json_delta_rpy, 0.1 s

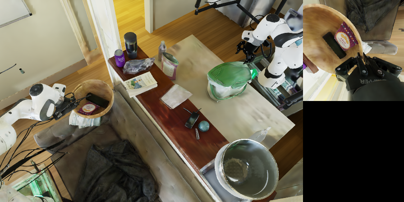R 456 359 347, 26 12 -96, -97 7 -25, 14. Camera 493 -443 1498, 30 41 -86, 81 -59 0

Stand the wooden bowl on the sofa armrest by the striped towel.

{"arm": {"position": {"x": -4.3, "y": 8.7, "z": -7.0}, "rotation": {"roll": 0.2, "pitch": 0.1, "yaw": 0.6}, "grip": 0.00}}
